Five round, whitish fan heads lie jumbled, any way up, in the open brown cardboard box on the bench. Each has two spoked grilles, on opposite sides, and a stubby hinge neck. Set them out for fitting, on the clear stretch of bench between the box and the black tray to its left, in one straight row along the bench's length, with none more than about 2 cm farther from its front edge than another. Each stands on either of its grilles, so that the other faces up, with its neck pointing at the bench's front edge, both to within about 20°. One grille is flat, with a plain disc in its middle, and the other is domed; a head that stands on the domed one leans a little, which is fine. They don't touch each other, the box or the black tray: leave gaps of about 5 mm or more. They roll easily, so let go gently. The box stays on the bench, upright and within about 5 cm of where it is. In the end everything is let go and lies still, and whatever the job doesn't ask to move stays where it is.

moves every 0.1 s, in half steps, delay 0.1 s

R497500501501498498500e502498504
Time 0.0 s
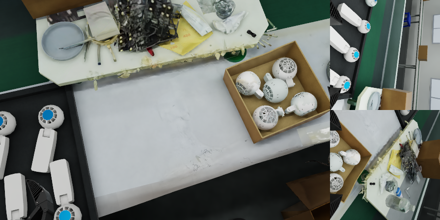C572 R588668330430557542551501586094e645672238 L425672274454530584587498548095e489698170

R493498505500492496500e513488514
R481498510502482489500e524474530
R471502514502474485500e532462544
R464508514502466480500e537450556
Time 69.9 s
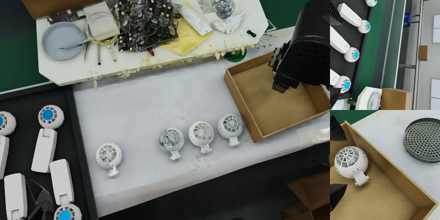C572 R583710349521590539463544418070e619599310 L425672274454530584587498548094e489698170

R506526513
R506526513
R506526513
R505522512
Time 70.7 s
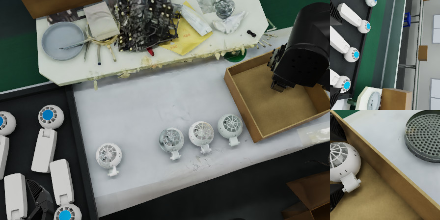C572 R585718353522590539463544418066e617602312 L425672274454530584587498548094e489698170

R498498503500500500483
R499496502500502500488
R498486496500502500488
R495476493500500500488
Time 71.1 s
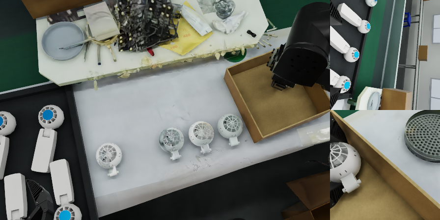C572 R585717353522590539462544419061e617601312 L425672274454530584587498548094e489698170

R493472489
R495474488
R495474488
R495472488
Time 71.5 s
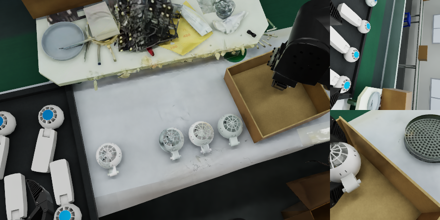C572 R583711350522590539463544418061e618599310 L425672274454530584587498548094e489698170

R496478491
R495480493
R497478489
R494472490
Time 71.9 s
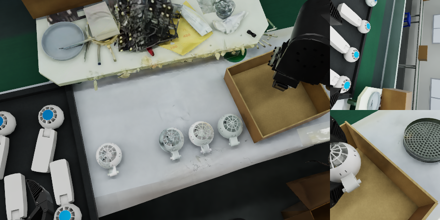C572 R582707348522590539463544418061e619597309 L425672274454530584587498548094e489698170

R494472490
R494472490
R495472488
R498478492
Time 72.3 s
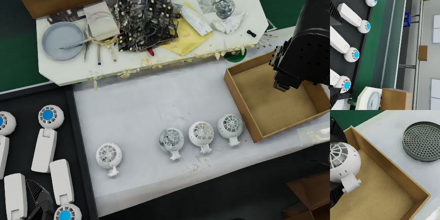C572 R581701346521590538462544418061e620595308 L425672274454530584587498548094e489698170

R497478494
R496476491
R494472490
R495472488
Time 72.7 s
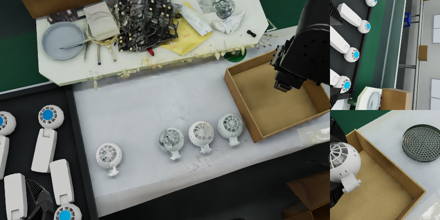C572 R580697344521590538462544418061e621592306 L425672274454530584587498548094e489698170

R494472490
R496472491
R498478492
R499490497
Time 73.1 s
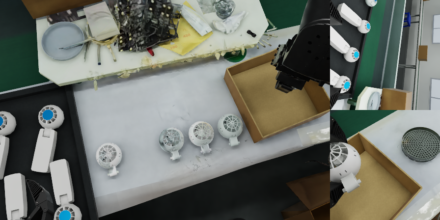C572 R579692341521590539462544419061e621590305 L425672274454530584587498548094e489698170

hold
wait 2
R497496505503500499490e495498501
R483490518506500497490e479494509
R456482532514498496490e453490517
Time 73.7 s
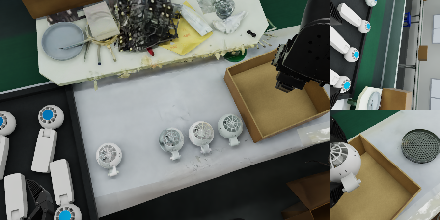C572 R578691343523589540463546419061e617589306 L425672274454530584587498548094e489698170

R428480541517496498490e430490525
R397484535517494498490e409498530
R364494523516492500490e388510534
R334510499511490504490e373528535
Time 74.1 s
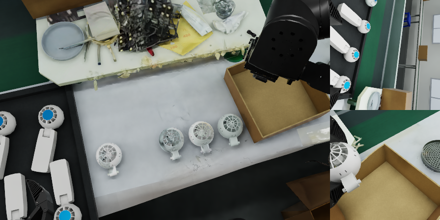C572 R558687350522582552467557425061e601590311 L425672274454530584587498548094e489698170

R313528468505490507490e366546531
R304546431497490512490e364566523
R308558396491492516490e372580514
R322562368482494515490e381592503
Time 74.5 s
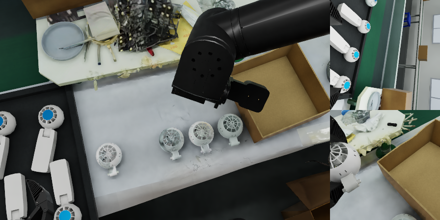C572 R520695338513583554468555423061e576600315 L425672274454530584587498548094e489698170

R343558352476498514490e394596492
R373550353474502513490e412592484
R403538368476504509490e430580481
R433526397478506506490e451562481
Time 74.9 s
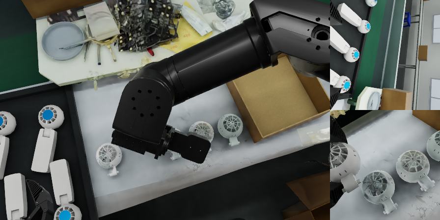C572 R494705309506591540464539415061e558616313 L425672274454530584587498548094e489698170

R461514436486504504490e471536486
R483504477e490514494
R494500494
hold
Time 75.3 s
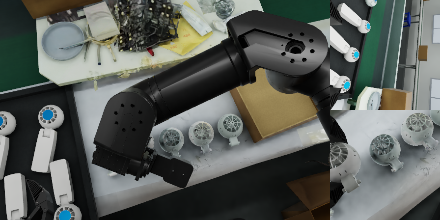C572 R489707301505594535462534414061e553622311 L425672274454530584587498548094e489698170

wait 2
R500512500
R500524500
R501530498
R501532498
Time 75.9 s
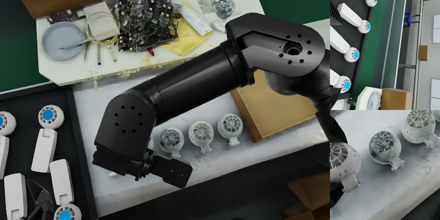C572 R489710301505594534462534414061e552624311 L425672274454530584587498548094e489698170

R503532499
R502532501
R502528501
R501520498
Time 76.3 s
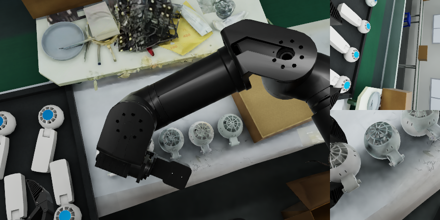C572 R489716301505594534462534414061e552627311 L425672274454530584587498548094e489698170

R500512500
R500506500500500500514
R502504501500500500510e504514500
R502500501500500500508e504514500
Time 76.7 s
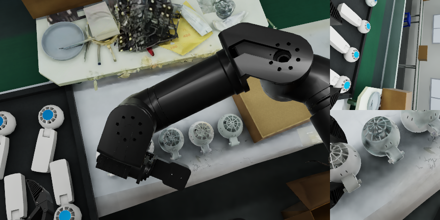C572 R489717301505594535462534414068e552628311 L425672274454530584587498548094e489698170

R501498498
R499486497
R500478493
R495470493
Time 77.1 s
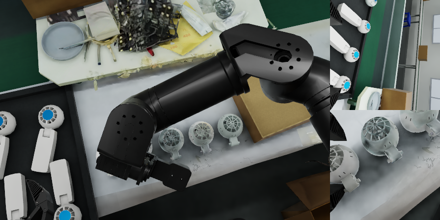C572 R489715300506594534462534414070e552629311 L425672274454530584587498548094e489698170

R495470493
R495470493
R496470491
R496470491
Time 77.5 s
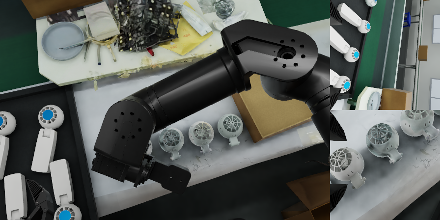C572 R488710298506594534462534414070e552626311 L425672274454530584587498548094e489698170

R496474491
R498474496500500500524e497468498
R498472499500500500524e497464498
R499468502502500501519
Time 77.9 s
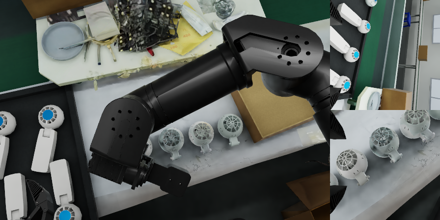C572 R488704297506594534462533414086e551622311 L425672274454530584587498548094e489698170

R500470500500500500508
R500472500
R499470502
R499470502e501466498
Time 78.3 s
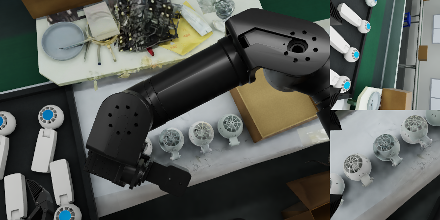C572 R488699296506594534462533414095e551617310 L425672274454530584587498548094e489698170

R499468502e500460496
R501468503
R500474500
R500486500
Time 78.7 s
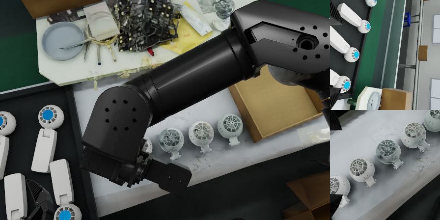C572 R488693297506594534461533414095e551612310 L425672274454530584587498548094e489698170

R500494500
hold
hold
hold
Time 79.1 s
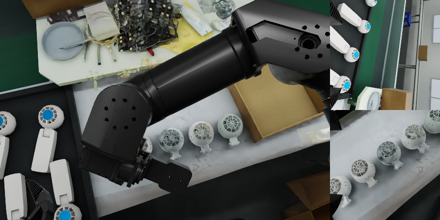C572 R488692297506594534461533414095e551611310 L425672274454530584587498548094e489698170

hold
hold
hold
hold
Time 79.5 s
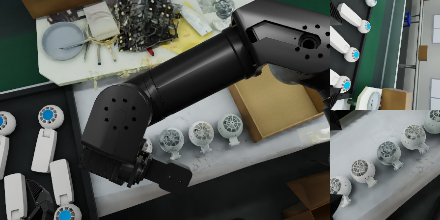C572 R488692296506594534462533414095e552611310 L425672274454530584587498548094e489698170

hold
hold
hold
hold
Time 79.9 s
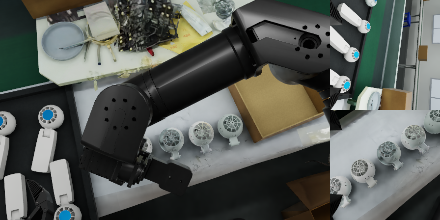C572 R488692296506594534462533414095e552611310 L425672274454530584587498548094e489698170

hold
hold
hold
hold
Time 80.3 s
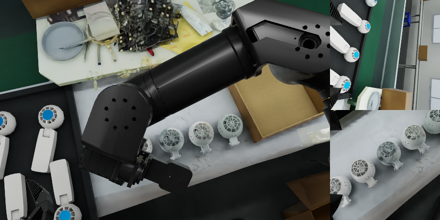C572 R488692296506594534462533414095e552611310 L425672274454530584587498548094e489698170

done
